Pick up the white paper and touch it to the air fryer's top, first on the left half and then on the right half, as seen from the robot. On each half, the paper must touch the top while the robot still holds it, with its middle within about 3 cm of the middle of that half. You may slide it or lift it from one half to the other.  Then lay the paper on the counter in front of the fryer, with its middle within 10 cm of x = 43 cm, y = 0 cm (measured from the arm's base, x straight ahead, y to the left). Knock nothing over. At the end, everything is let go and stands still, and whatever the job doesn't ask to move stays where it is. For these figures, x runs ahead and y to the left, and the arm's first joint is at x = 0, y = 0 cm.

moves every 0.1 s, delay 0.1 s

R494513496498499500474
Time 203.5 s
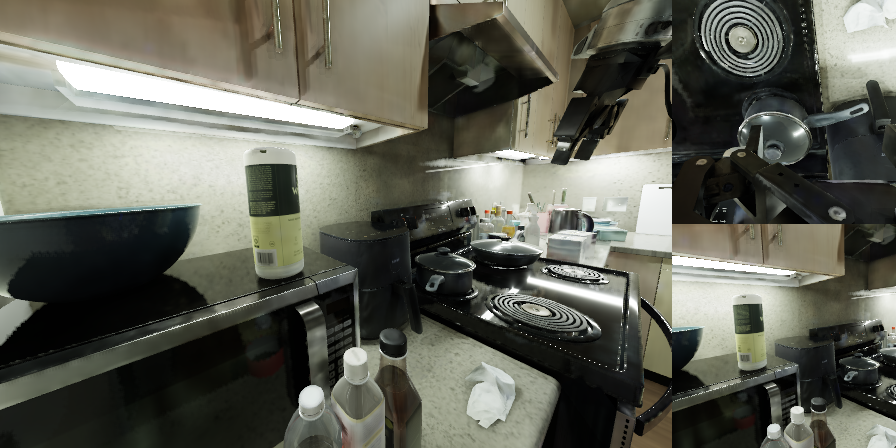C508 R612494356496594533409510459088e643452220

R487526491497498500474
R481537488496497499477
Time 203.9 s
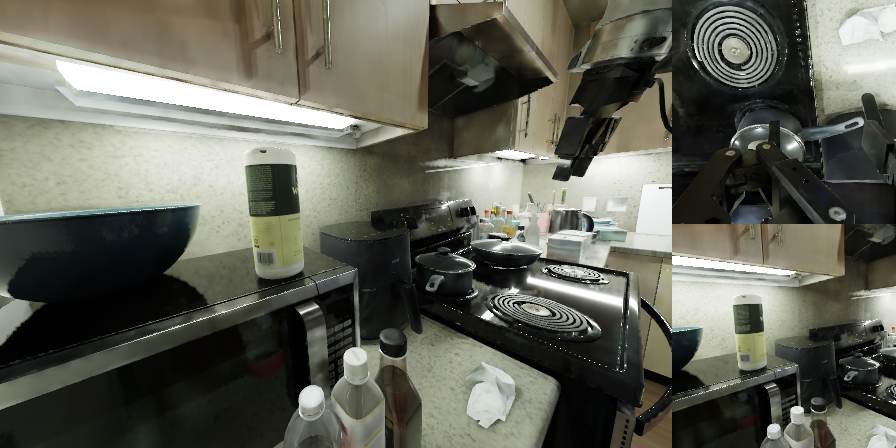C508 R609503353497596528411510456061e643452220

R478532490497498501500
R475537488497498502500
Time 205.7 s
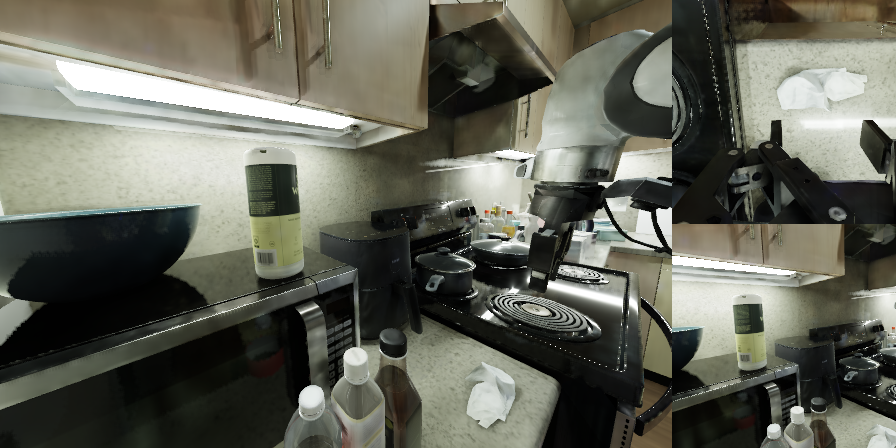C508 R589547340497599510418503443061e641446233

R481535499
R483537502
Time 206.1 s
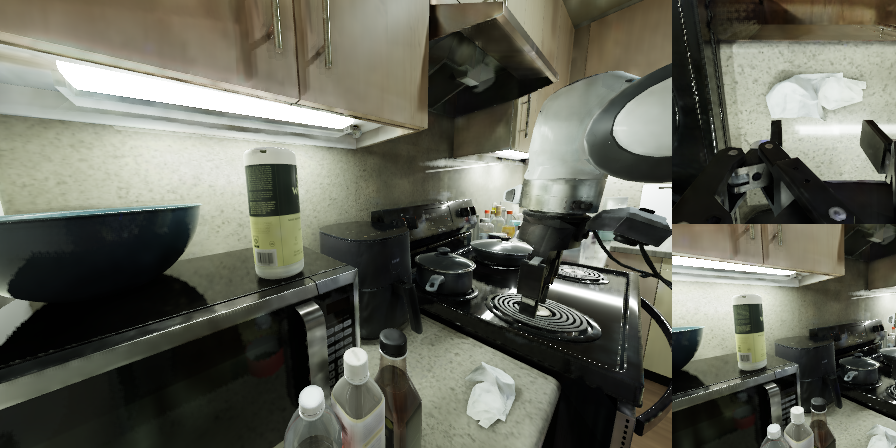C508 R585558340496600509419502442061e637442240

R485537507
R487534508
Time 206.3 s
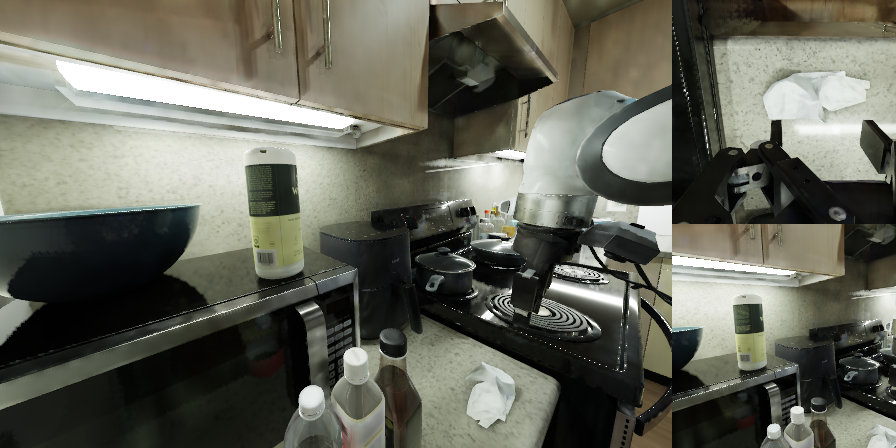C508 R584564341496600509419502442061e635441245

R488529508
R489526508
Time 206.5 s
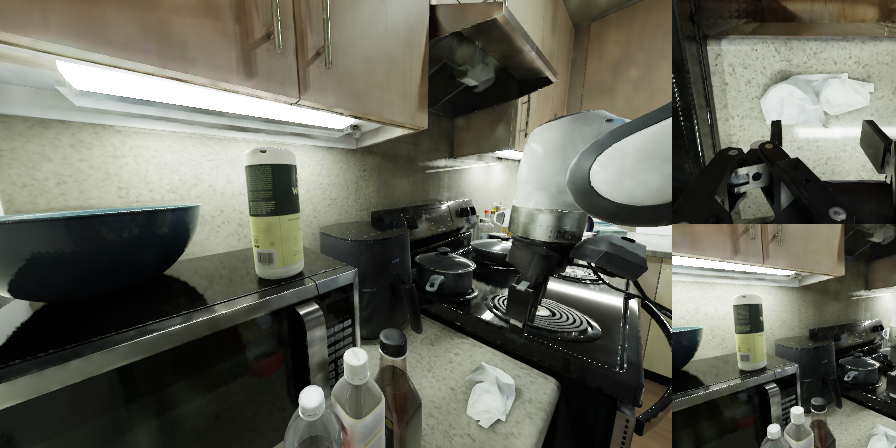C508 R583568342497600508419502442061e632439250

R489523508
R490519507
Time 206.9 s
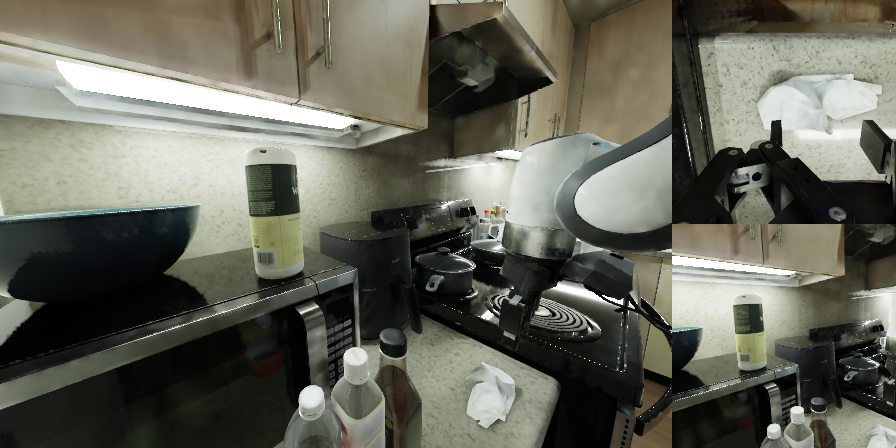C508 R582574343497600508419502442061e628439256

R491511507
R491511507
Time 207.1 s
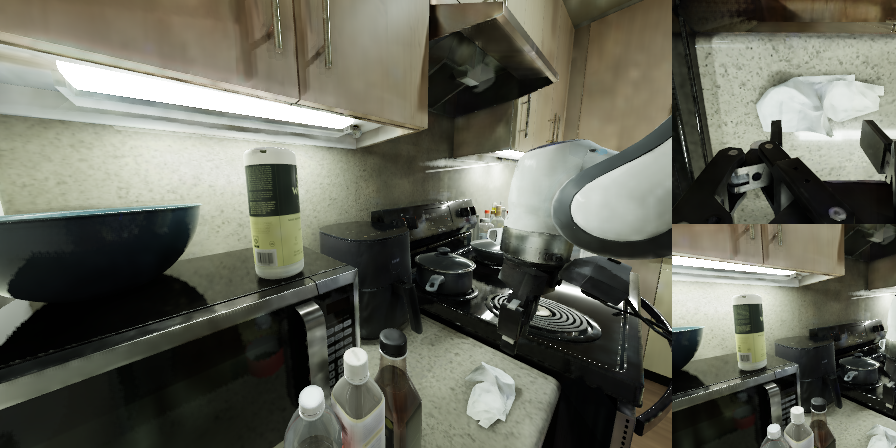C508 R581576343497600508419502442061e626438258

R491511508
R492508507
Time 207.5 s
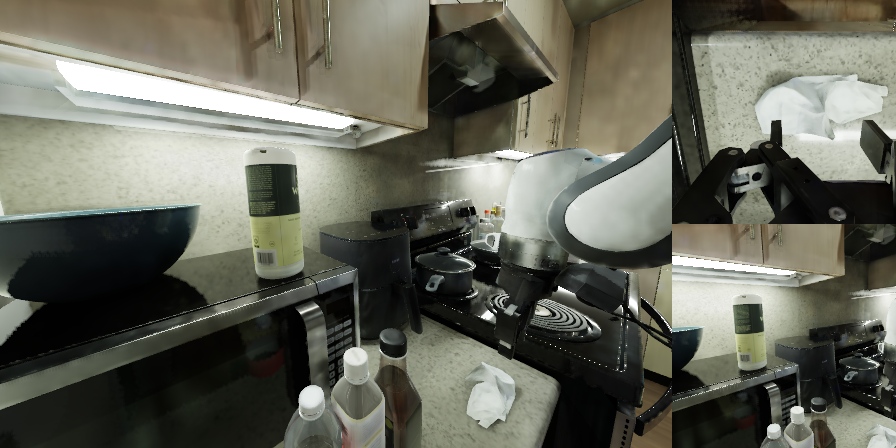C508 R581578343497600508419502442061e625438260

R493502506
R493501505
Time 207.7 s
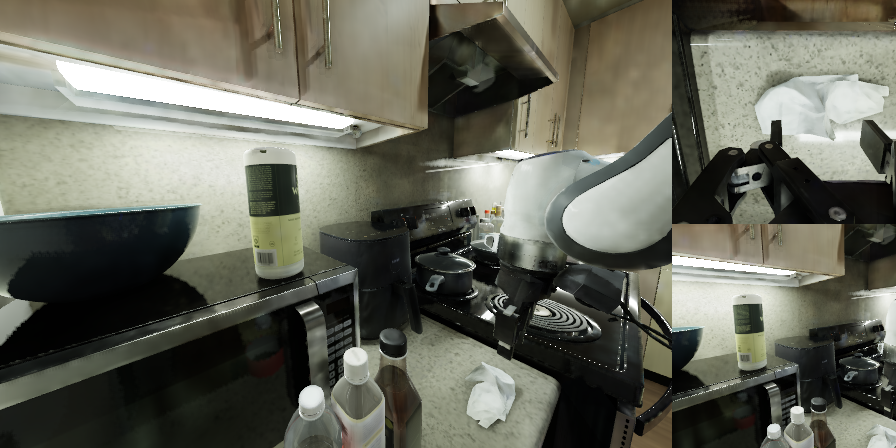C508 R581578343497600508419502442061e624438261

R493501505
R494501504
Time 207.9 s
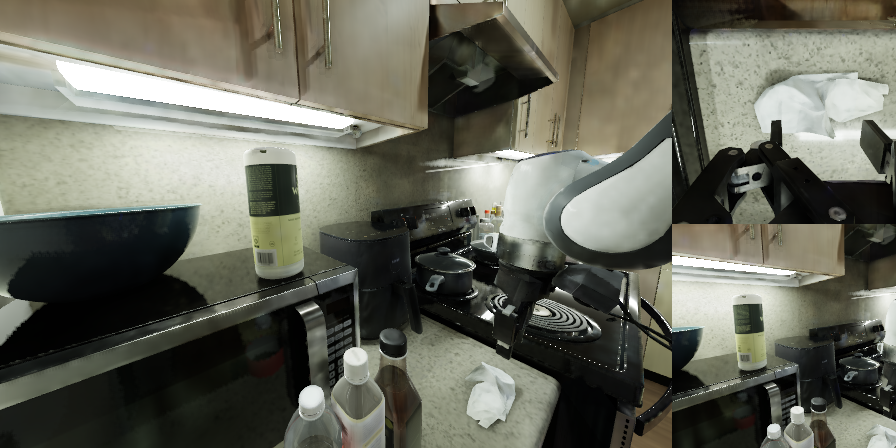C508 R580578344496600508418502443061e624438261

R497501503
R499501502
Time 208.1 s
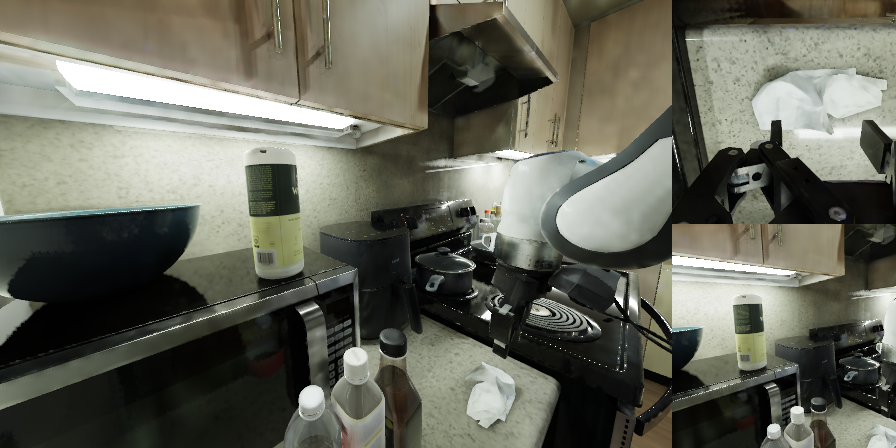C508 R579578344496600508418501443061e624438262

hold
hold
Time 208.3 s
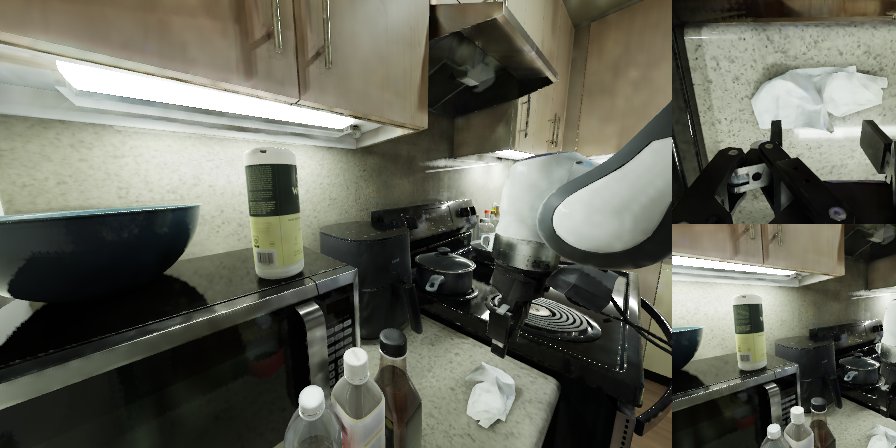C508 R579579345496600508418501443061e623438263

hold
hold
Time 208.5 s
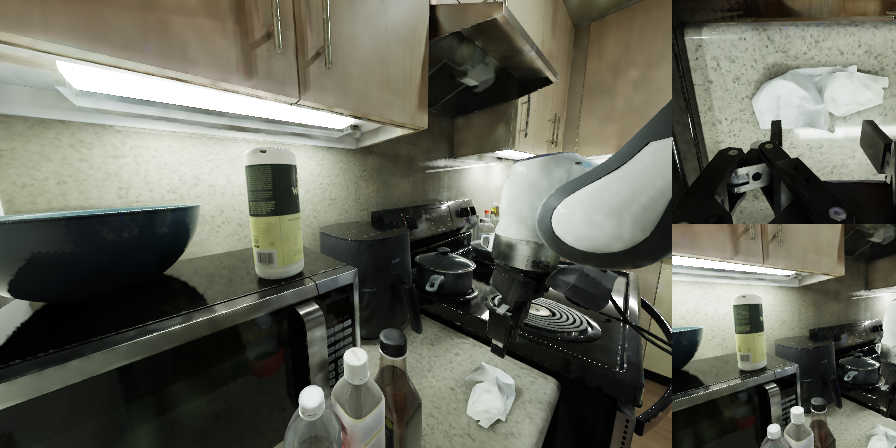C508 R579579345496600508418501443061e623438263

hold
R493512501500499500500
R487525504500497500500
R487527504500497500500
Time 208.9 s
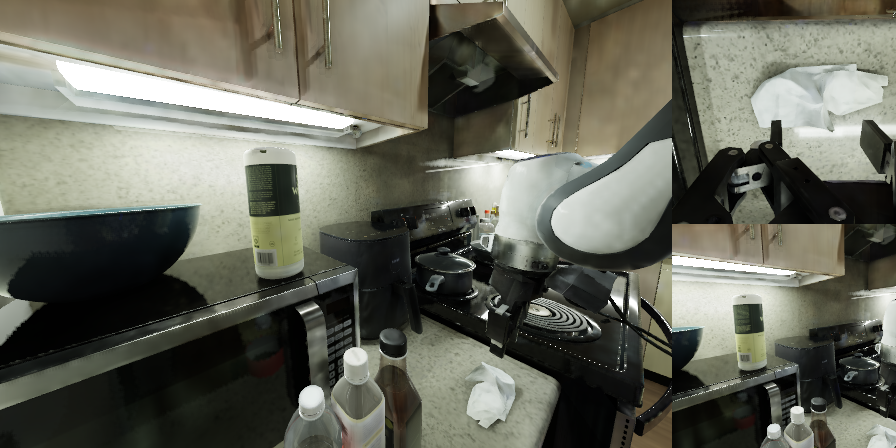C508 R578580345495599509418501443061e622438265

R489533505499496499500
R491533506499496499500
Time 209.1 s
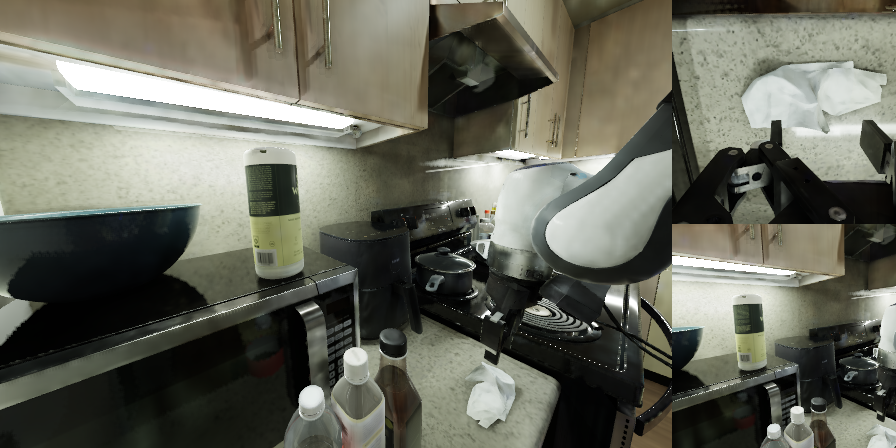C508 R576584345495600509418501443061e618439269

R493528507499496499500
R496526506499496499500
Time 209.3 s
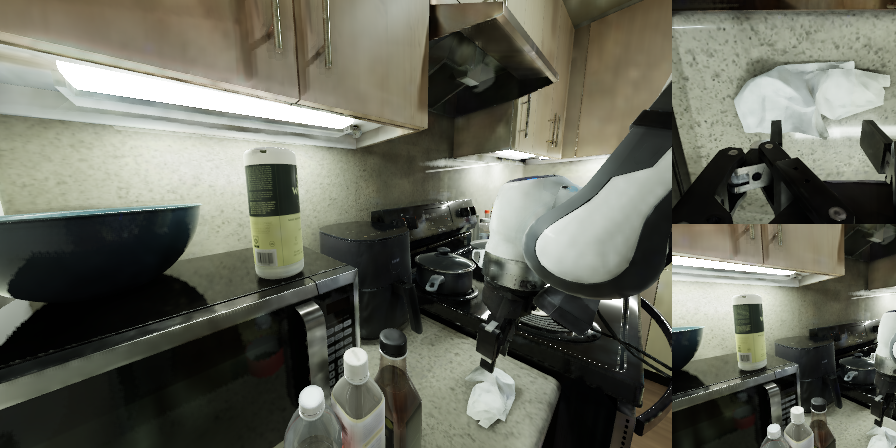C508 R574589346495600508418501443061e615440274

R498522506500496499500
R499519505500496499500
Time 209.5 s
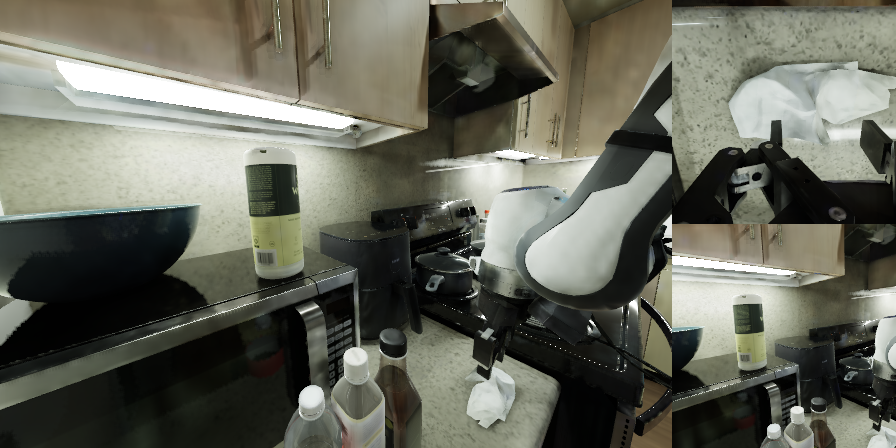C508 R574592346496600508418501442061e612441277

R499514504500496499500
R499511503500496500500
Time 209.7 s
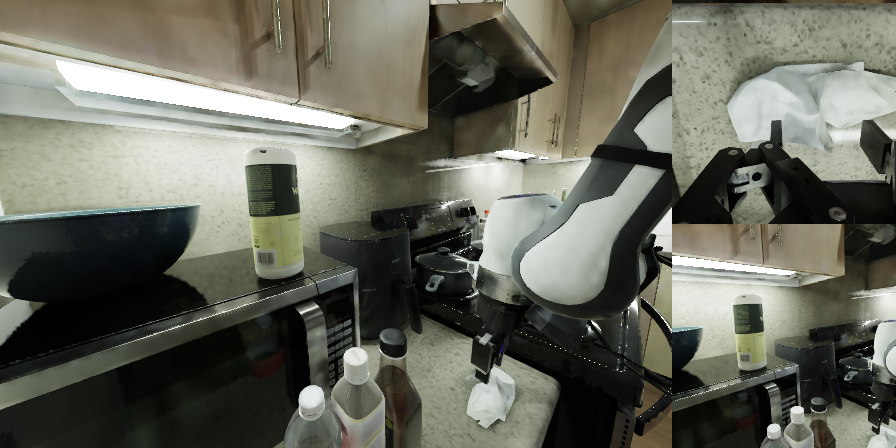C508 R574594347496600508418501442061e610442280

R499510502500496500500
R499510502500496500500
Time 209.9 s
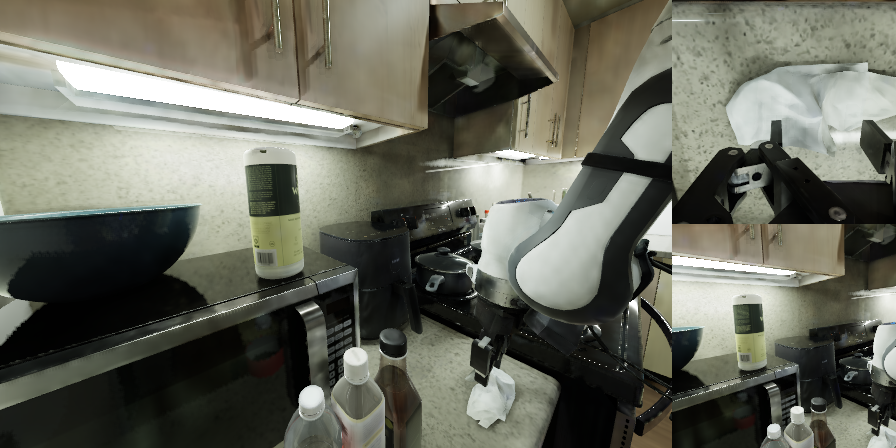C508 R574596347496600508418501442061e608442281

R499511501500496500500
R498511501500497500500
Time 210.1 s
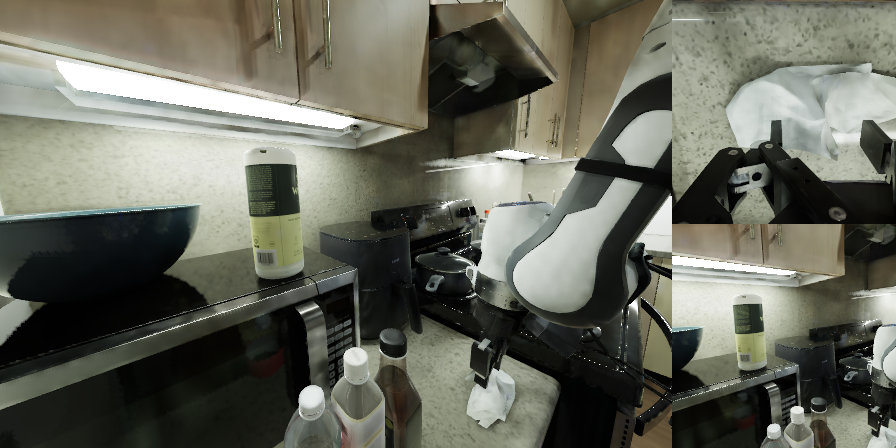C508 R574597347496600508419501442061e607443283

R498509501500497500500
R498506501500496500460
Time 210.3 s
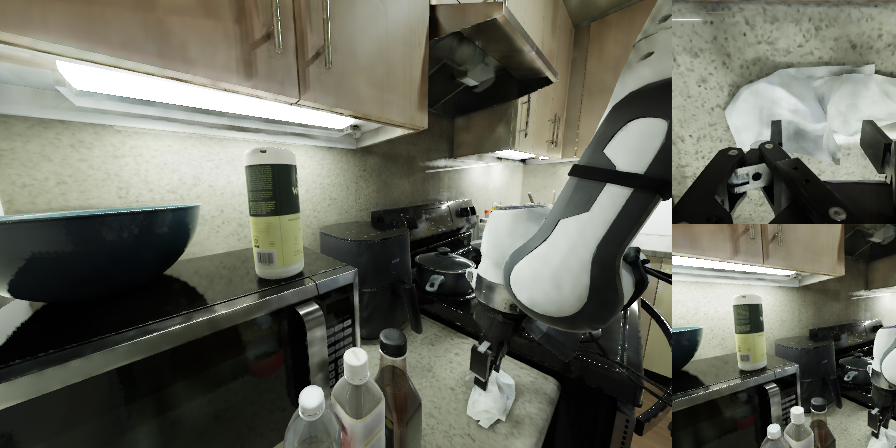C508 R574598347496600508418501442061e606443284

R498504500500496500460
R499502500500496500460
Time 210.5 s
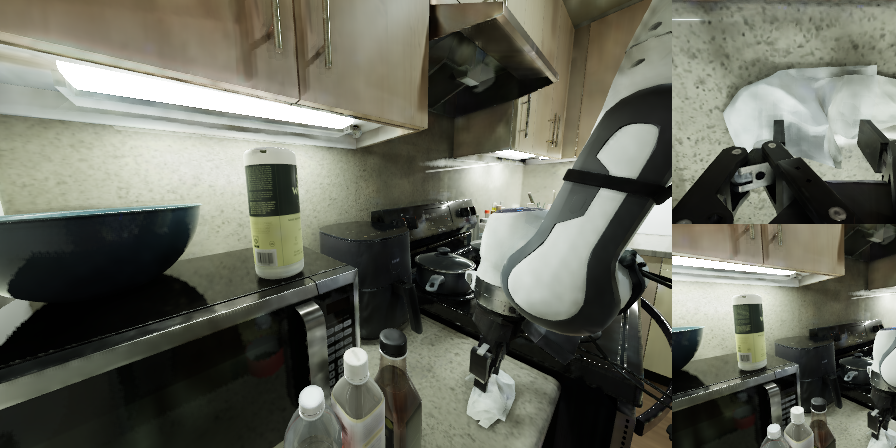C508 R574599347496600508419501442047e606444285

R499501500500497500460
R499500500500497500463
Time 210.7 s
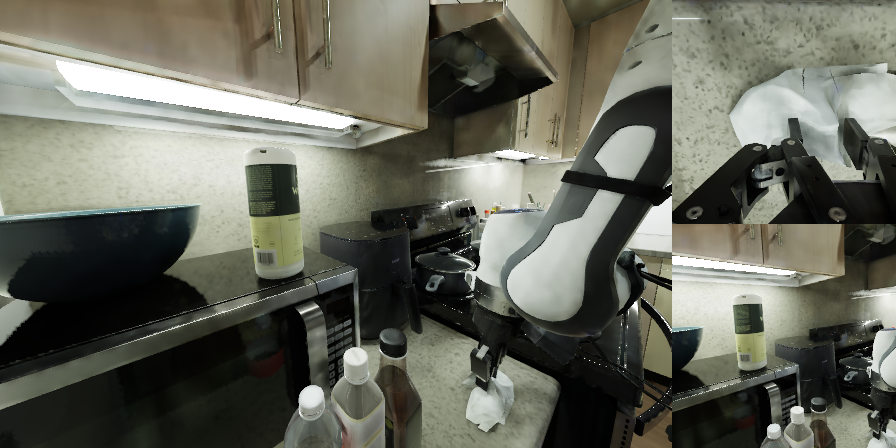C508 R573599347496600508419502442026e606444285

R499500500500497500474
R500500500500498500484
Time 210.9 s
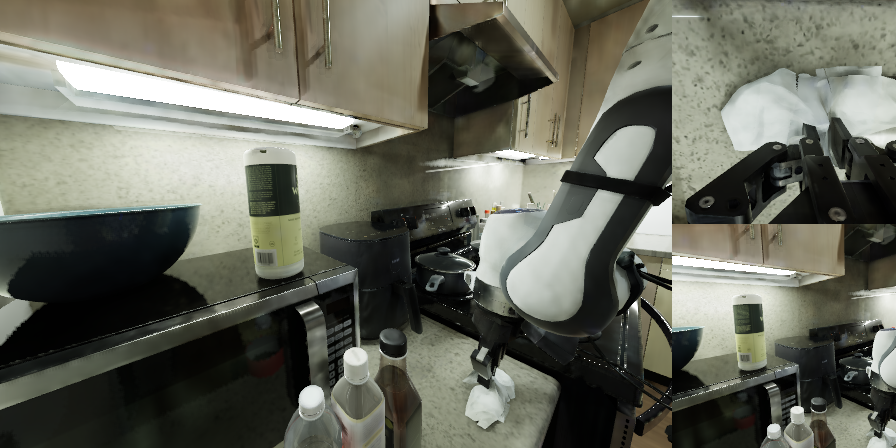C508 R573599347496600508420502440010e605444285

R501500500500499500490
R502500501500500500490
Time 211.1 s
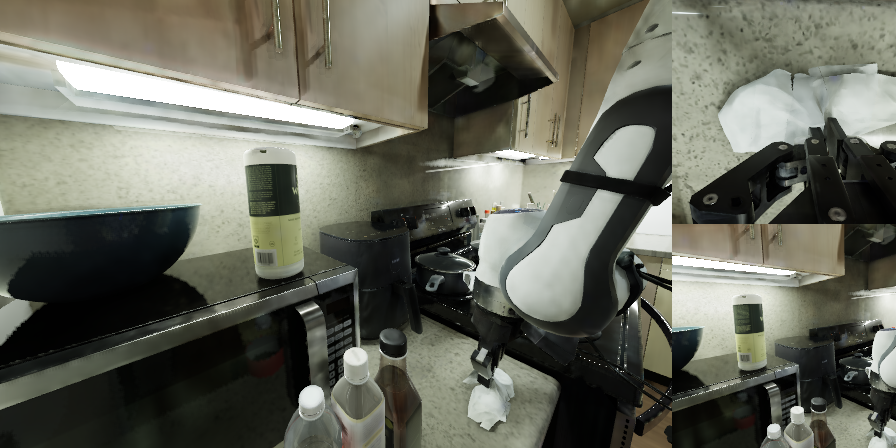C508 R573599347496600508420501440010e605444285

R502500501500500500490
hold
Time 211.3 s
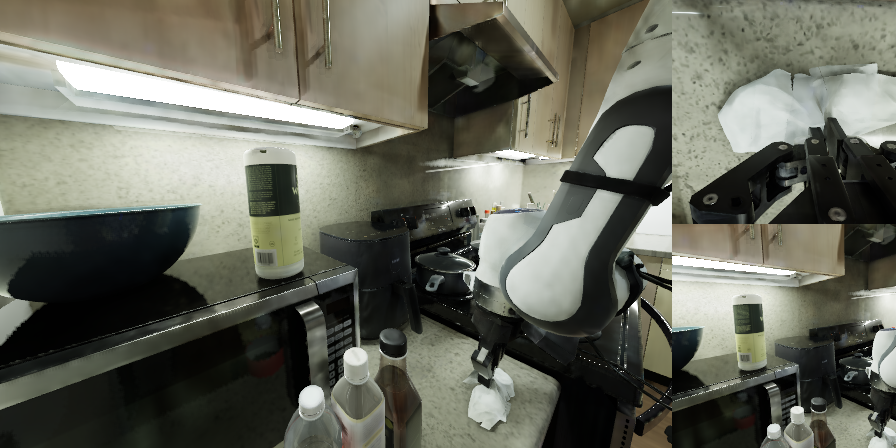C508 R573599347496600508420501440010e606444285

hold
hold
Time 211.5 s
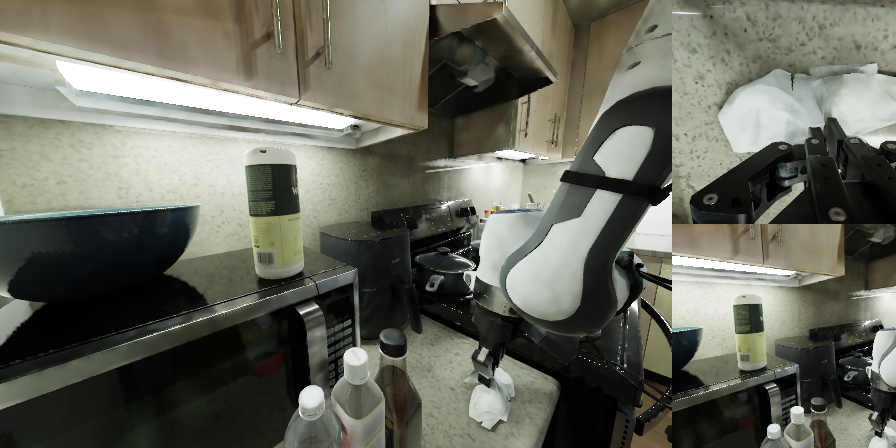C508 R573599348496600508420501439010e606444285

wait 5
R498489500
R497477500
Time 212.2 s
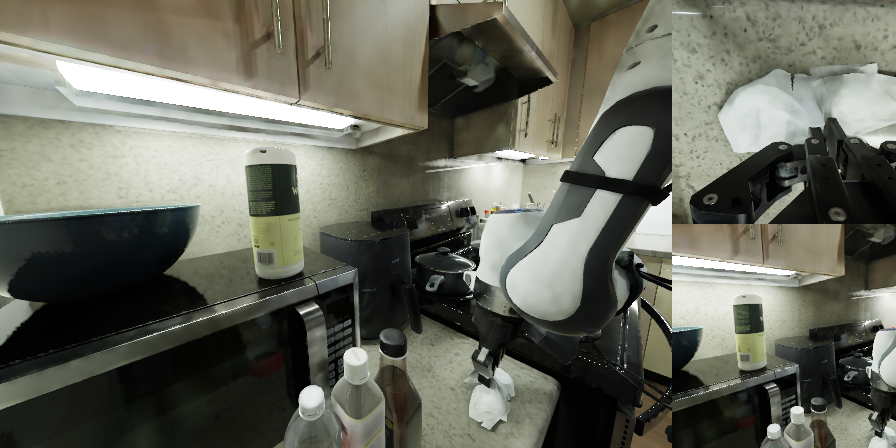C508 R573599348496600508420501439010e606444285

R494455500
R494436497
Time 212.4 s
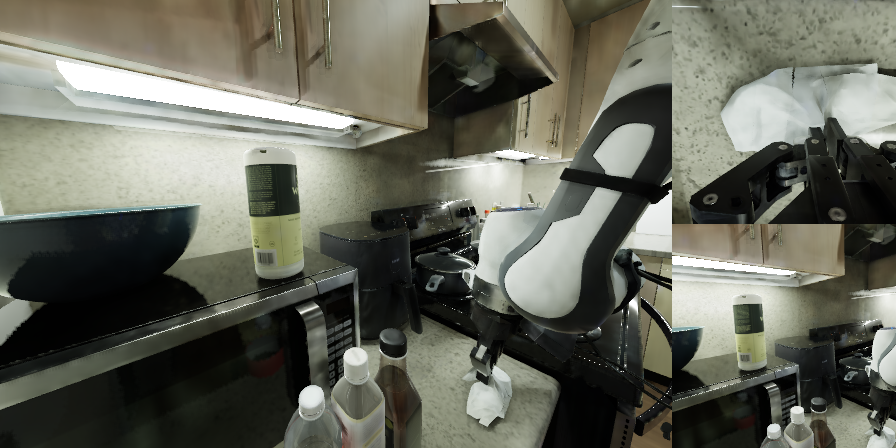C508 R572597349495600508421501439010e607443282

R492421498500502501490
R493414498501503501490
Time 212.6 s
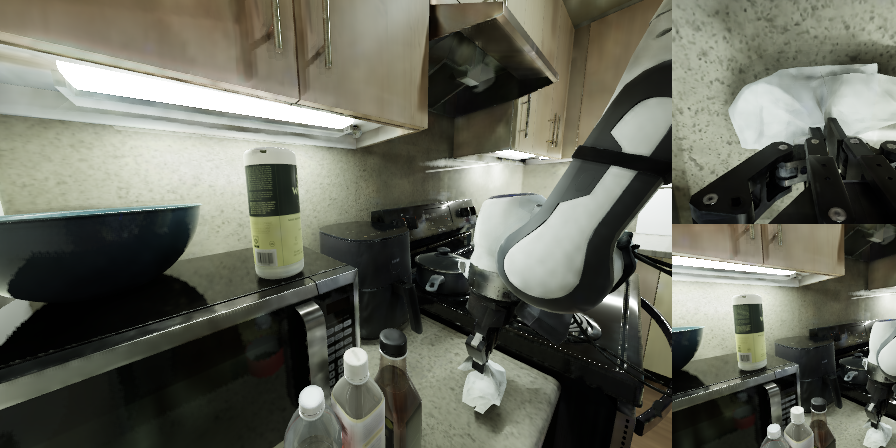C508 R570588350495600508421501438006e612441276

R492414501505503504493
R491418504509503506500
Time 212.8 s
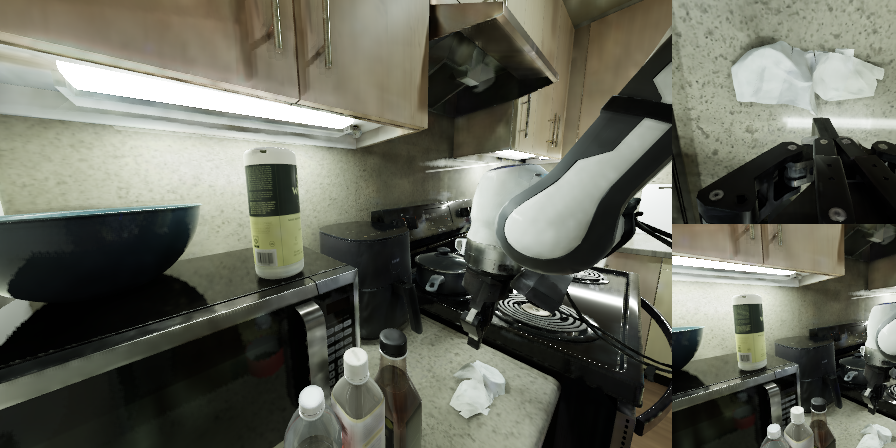C508 R567575352492599510421500439000e619439268

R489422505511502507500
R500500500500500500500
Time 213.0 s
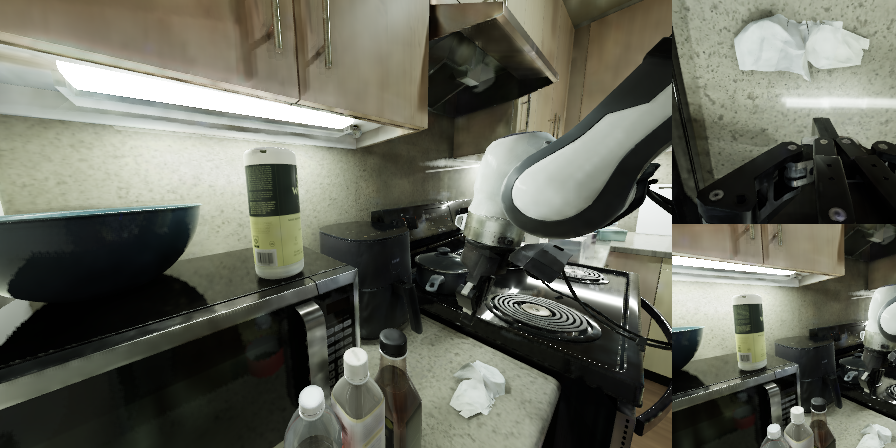C508 R564563354487598517421500439000e624438261

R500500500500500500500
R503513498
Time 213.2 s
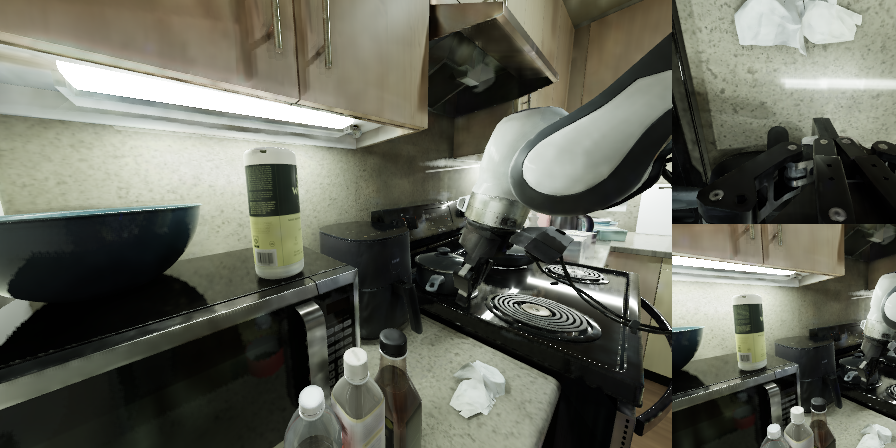C508 R564562354486597517421499439000e626438259

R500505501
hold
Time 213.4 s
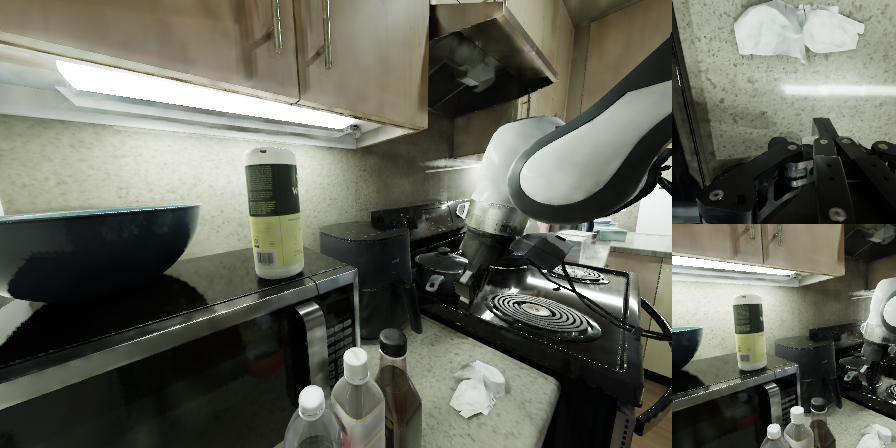C508 R565564354486598517420499439000e625438260

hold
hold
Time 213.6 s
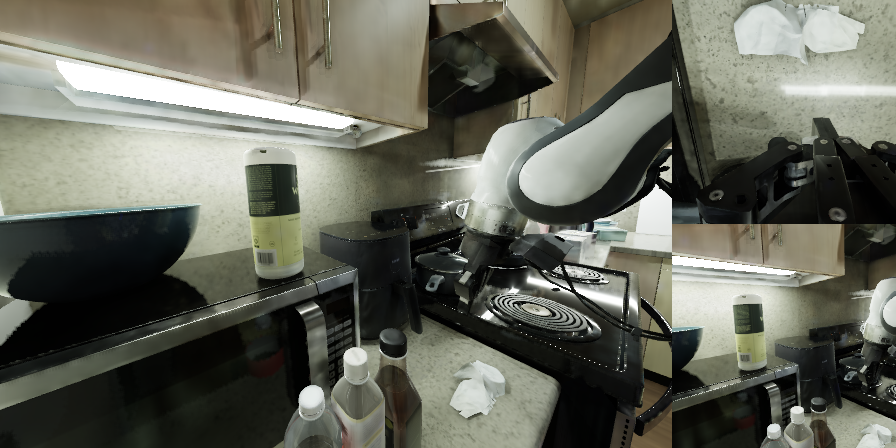C508 R564564354486598517421499439000e625438260

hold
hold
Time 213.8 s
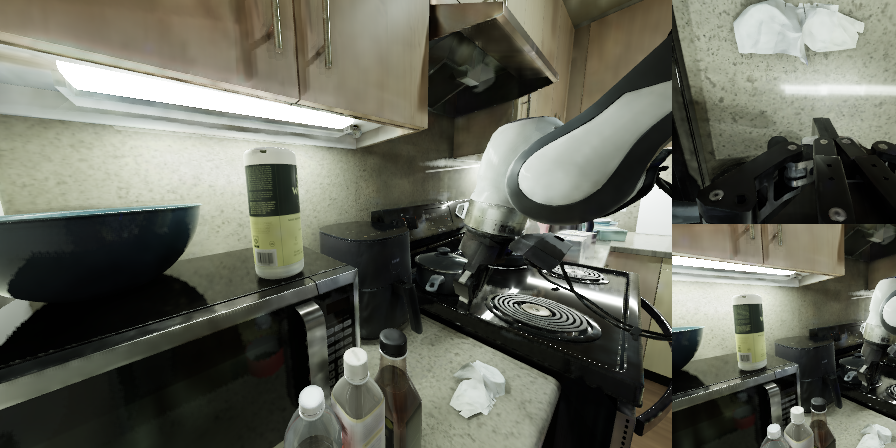C508 R564563354486598517421499439000e625438260

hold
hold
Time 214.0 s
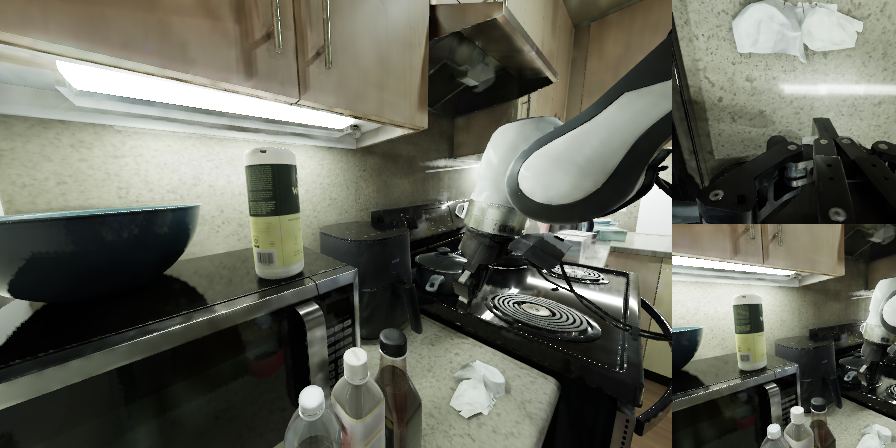C508 R564563354486598517421499439000e625438261

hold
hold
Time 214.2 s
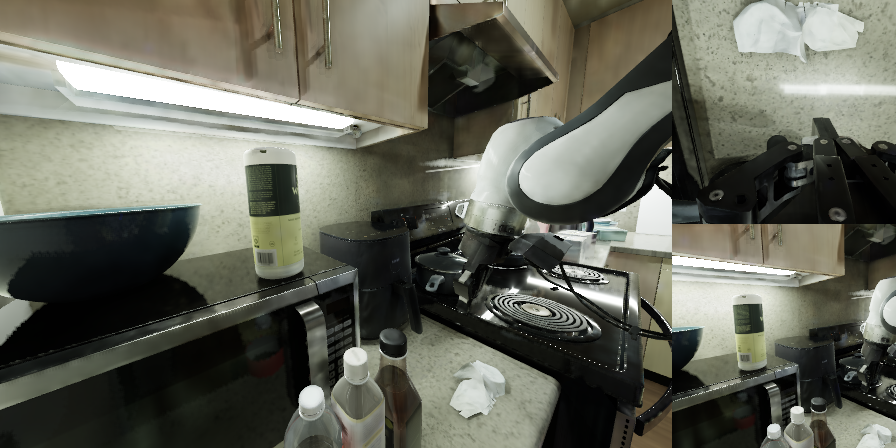C508 R564563355486598517421499439000e625438261

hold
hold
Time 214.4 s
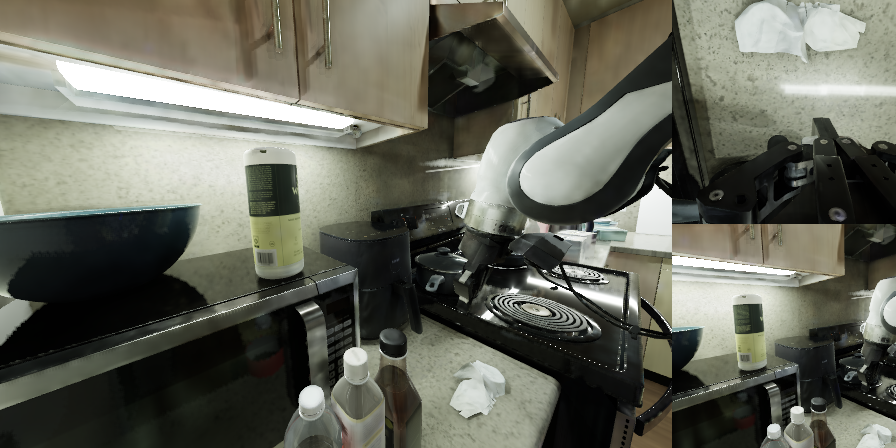C508 R564563355486598517421500439000e625438261

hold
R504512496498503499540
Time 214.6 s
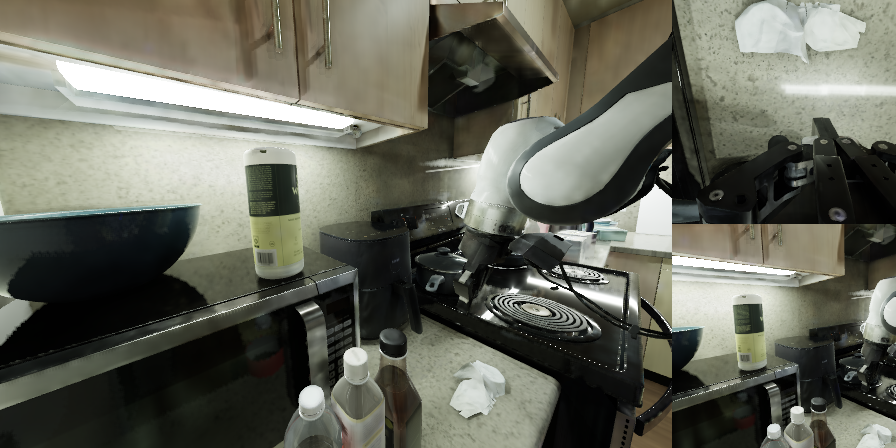C508 R564563355486598517421500439000e625438261

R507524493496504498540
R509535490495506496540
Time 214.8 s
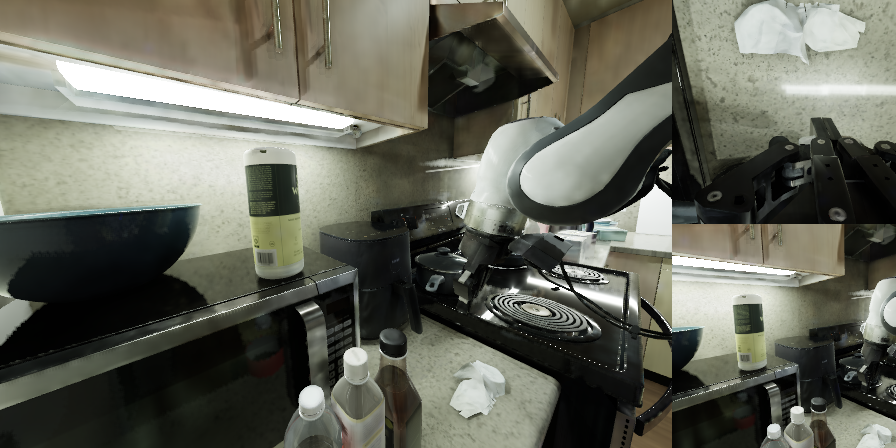C508 R565565354487598516420499440013e625438262

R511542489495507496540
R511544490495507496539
